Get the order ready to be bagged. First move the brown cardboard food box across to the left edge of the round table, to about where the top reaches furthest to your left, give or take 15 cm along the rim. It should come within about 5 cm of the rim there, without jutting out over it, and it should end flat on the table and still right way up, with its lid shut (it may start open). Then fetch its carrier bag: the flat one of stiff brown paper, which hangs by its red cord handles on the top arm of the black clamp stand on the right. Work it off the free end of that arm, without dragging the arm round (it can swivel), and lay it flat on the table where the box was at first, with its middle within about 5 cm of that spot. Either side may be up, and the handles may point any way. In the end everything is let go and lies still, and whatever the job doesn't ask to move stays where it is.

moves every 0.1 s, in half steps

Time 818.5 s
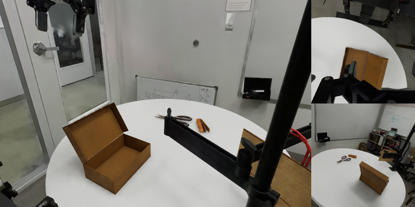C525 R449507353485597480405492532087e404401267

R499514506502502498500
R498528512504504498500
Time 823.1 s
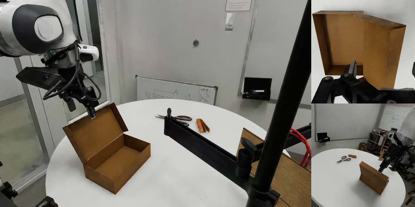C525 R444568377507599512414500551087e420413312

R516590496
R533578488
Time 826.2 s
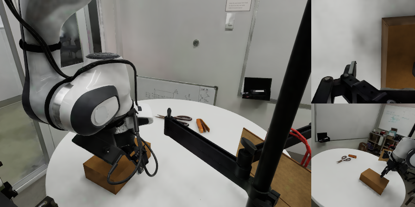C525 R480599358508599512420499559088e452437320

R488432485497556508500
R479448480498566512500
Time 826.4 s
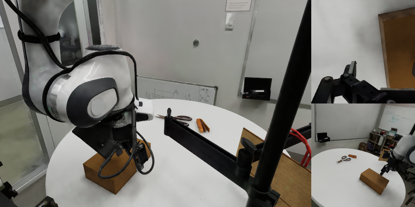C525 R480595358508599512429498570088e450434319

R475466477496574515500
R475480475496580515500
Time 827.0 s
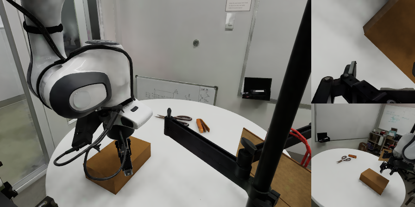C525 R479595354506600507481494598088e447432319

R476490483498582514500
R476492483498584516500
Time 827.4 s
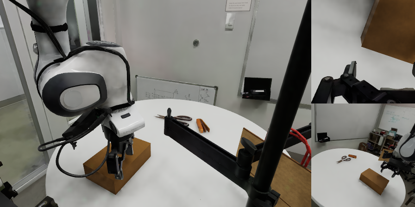C525 R478595352504600505523494597088e446432320

R479492491500582516500
R477492493500582516500
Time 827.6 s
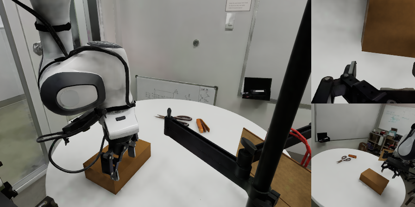C525 R477596351502600505542495590088e446432320

R477492493500582516500
R477492495500578516500
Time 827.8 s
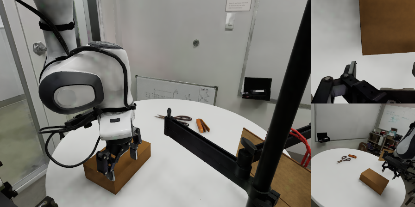C525 R477596350501600504560496580088e446432320

R479494495502574516500
R480492499502558514500
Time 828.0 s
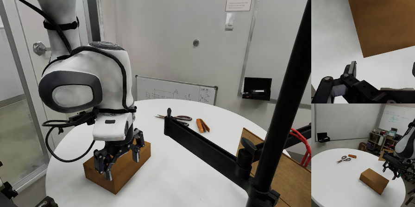C525 R477596349500600505573497568088e446431320

R480492501502544512500
R482492502502526512500
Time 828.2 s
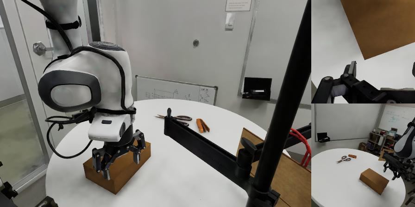C525 R476596349499600505579498561088e446431320

R482492502501516510500
R484492504501510508500
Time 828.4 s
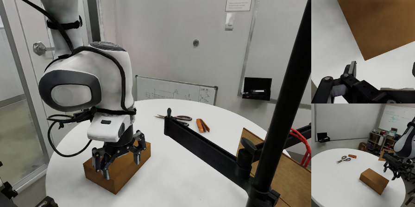C525 R476596349499600505581498558088e446431320

R484492504501506508500
R484492504501506508500
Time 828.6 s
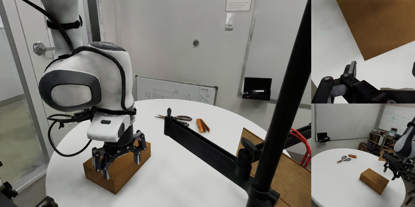C525 R476596349499600505582498558088e446431320

R484492504501504508500
R486490504503502506500
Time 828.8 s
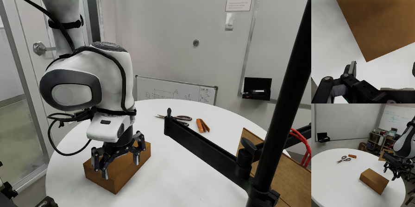C525 R475596349497600505583500556088e446431320

R490490503
R494492501
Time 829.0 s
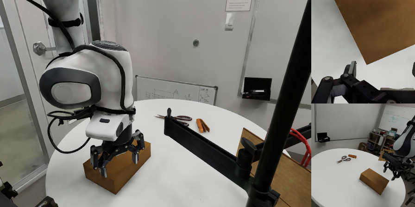C525 R474596350496600506583500556088e446431320

R497494494
R499498492
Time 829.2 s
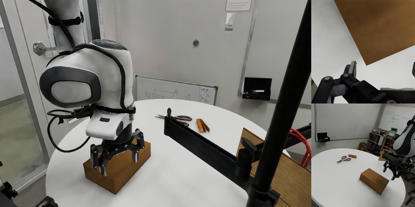C525 R474595350496600506583500556088e446431319

R499500490
R497500494
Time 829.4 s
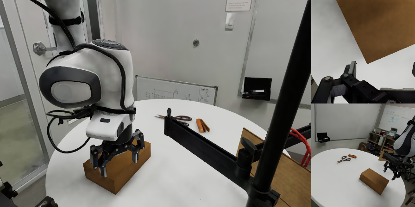C525 R474595350496600506583500556088e446430319

hold
hold
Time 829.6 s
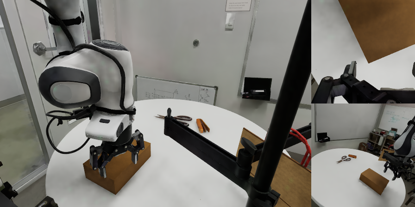C525 R474595349495600506582501557088e446430319

hold
hold
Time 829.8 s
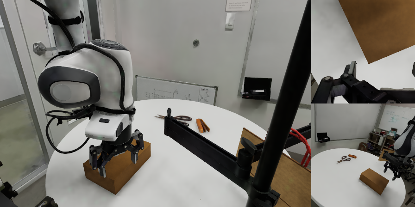C525 R474595349495600506582501557088e446430319

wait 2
R502516500
R502532500
R501564504
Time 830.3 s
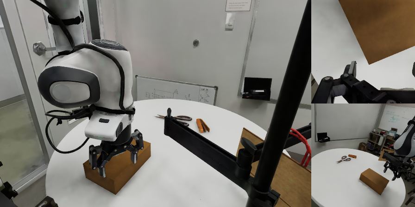C525 R473596349495600506582501557088e447431319

R503594506
R503596522
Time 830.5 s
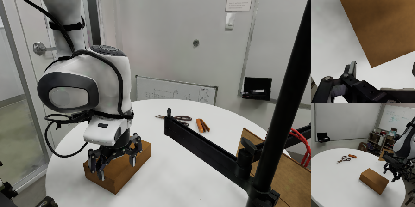C525 R472599349495600506582501557088e449434320

R503590538
R493568569
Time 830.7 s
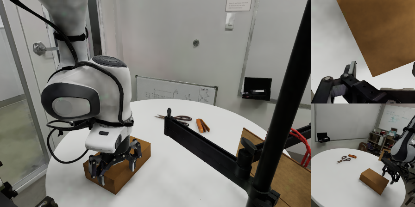C525 R472604351494600506582502557088e451438322

R482548595
R470534613
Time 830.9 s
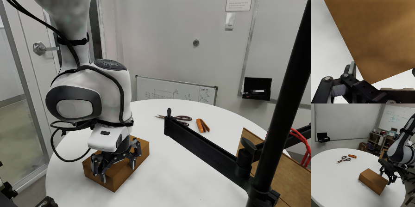C525 R471606357495600506582501557088e449441326

R459528620
R455526621498500498500
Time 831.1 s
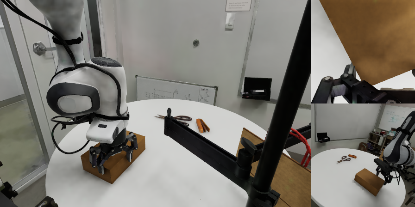C525 R467606366495600507581500558088e444442331

R458526616
R462528614
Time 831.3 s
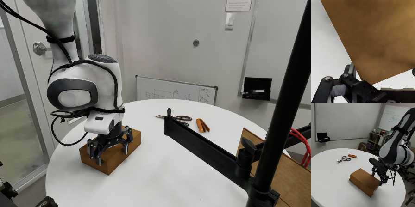C525 R463606374495600507581500559088e437443335

R466530611
R468530611
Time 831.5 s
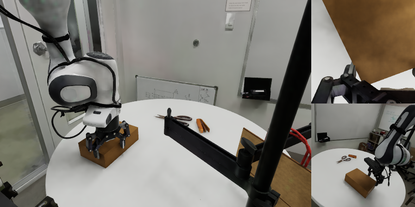C525 R459606382495600507581500559088e432444338

R468532613
R468532613496502499500
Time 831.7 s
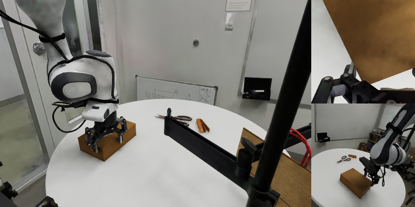C525 R456606390495600507581500558088e426445341

R468532615
R468534615
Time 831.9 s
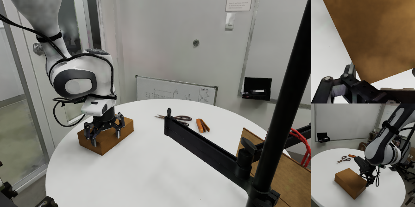C525 R452606398494600507581501558088e422448344

R470534615
R470534615496498497500
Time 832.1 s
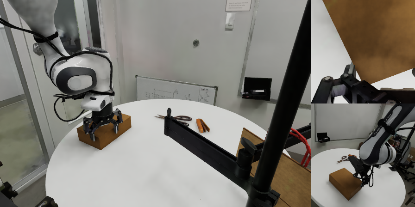C525 R448606406493600507581501558088e417450346

R470536613495498495500
R473536608497498494500
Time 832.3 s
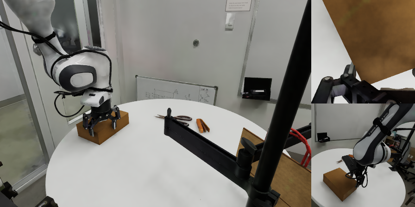C525 R445606414493600507581501559088e414453348

R475536606497498494500
R483536587495500495500
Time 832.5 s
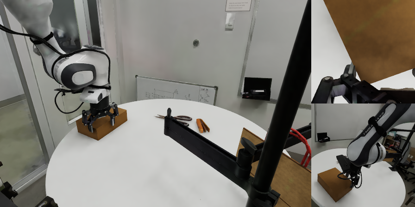C525 R442607421493600507581501559088e411456349

R491536572495500495500
R499534553495500495500
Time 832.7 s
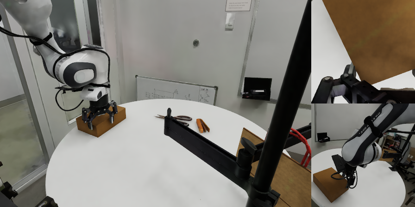C525 R440607425493600507581501559088e410459350

R503532538495500495500
R505532526495500495500
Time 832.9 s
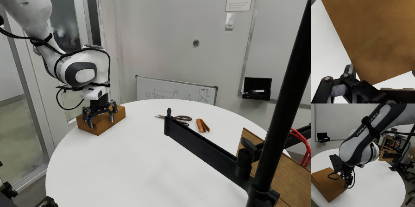C525 R440607428493600507580502559088e409460351

R508530515495500495500
R512528500497500494500
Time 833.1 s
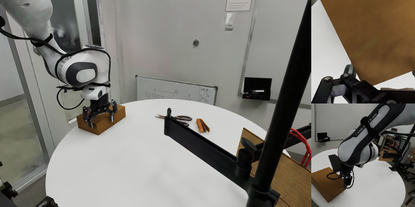C525 R440608429493600507580502559088e409461351

R515524488497500494500
R519500475497500494500
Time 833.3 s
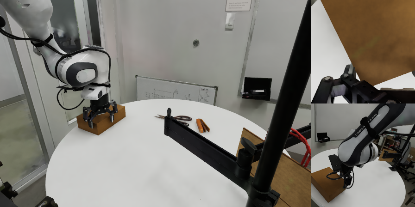C525 R440608428493600507581502559088e409461351

R522474463497500494500
R523430455497500494500
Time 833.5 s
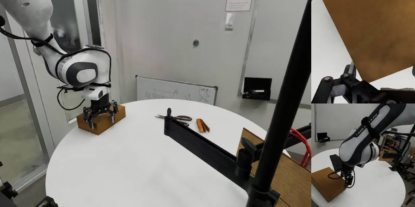C525 R441607427493600506581502559088e409459350

R520392451497498494500
R514386454
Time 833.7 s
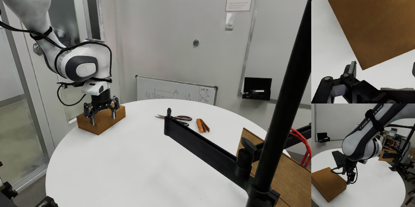C525 R443600426494600507581500558088e409454348

R506398455
R499436458496498497500
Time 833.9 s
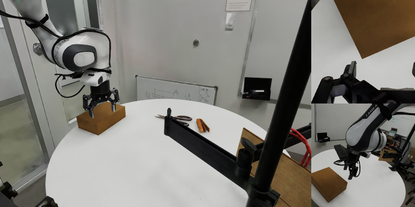C525 R444591424494600508581500558088e408447346

R497472462494498497500
R498496468494496497500
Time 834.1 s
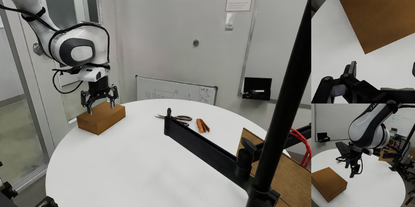C525 R443588423494599508581500558088e408443344

R503508475494496497500
R506510481494496497500
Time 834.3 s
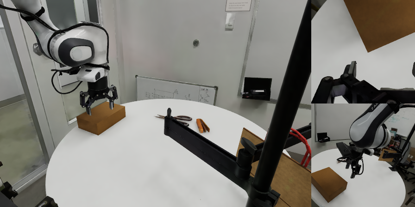C525 R443588421494600507581501558088e408443344

R506508487496496497500
R505506491496498497500
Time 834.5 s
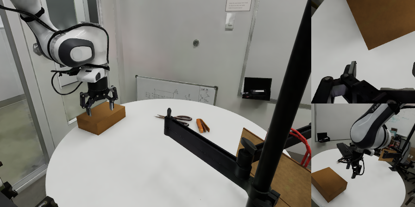C525 R443589420495600506581501559088e408443344

R503504496
hold
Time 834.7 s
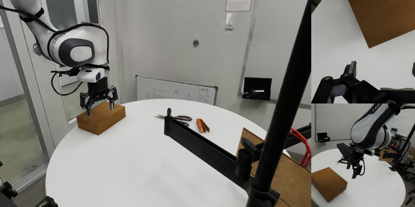C525 R444589420495600506580501560088e407443344

hold
R500504502
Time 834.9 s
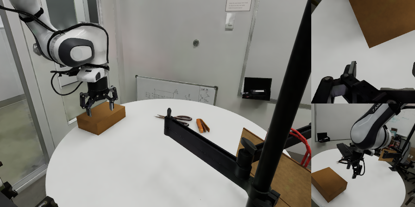C525 R443589420495600505580501560088e407443344

R500504502
R500504502
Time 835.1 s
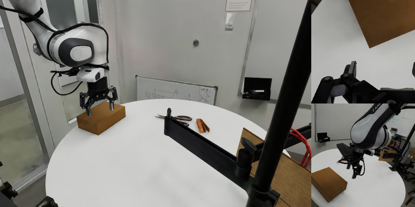C525 R443589420495600505580501559088e407443344

R500504502
R500504502
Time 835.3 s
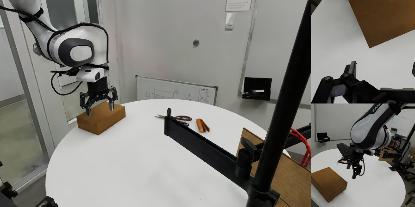C525 R443589420495600505581501559088e407443344

R502504504
R502502504
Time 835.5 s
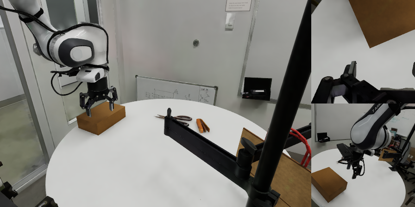C525 R443589419495600505581501559088e407443344

R501502504
R501500506
R501500506
R501500506
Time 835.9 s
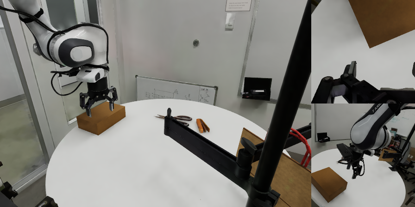C525 R443589420495600505581501559088e407443344

R501500504
hold
